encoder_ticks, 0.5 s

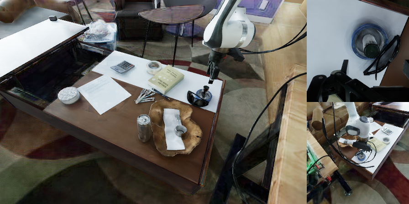R joints -20 57 -1 -117 29 168 -77, 451 -203 133, -4 10 -99, -45 89 10, 88. Camera 329 501 674, 37 -54 -76, -81 -59 2
1816,2691,2035,722,2373,3962,1169,88

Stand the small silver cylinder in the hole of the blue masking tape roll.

1824,2678,2029,712,2374,3953,1173,88
